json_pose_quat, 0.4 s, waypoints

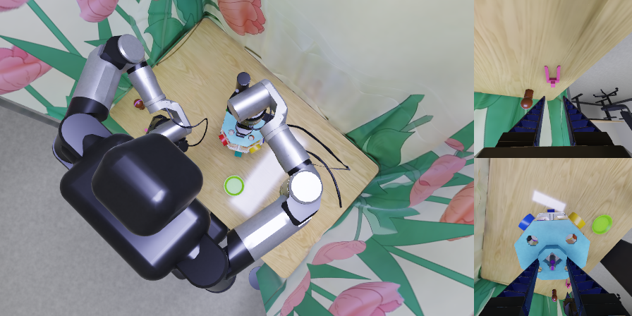R 360 -1 191, 1 0 -100, -89 -46 -1, 54. L 114 272 65, -18 46 -87, -93 -37 0, 39. Camera 157 -153 1235, 9 8 -99, 68 -73 0
{"right": {"position": [0.360, -0.001, 0.191], "rotation": [0.002, -0.854, 0.520, -0.004], "gripper": 0.054}, "left": {"position": [0.114, 0.272, 0.065], "rotation": [0.146, -0.801, 0.541, 0.212], "gripper": 0.039}}

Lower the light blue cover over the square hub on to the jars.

{"right": {"position": [0.360, -0.001, 0.177], "rotation": [0.001, -0.854, 0.520, -0.003], "gripper": 0.014}, "left": {"gripper": 0.038}}
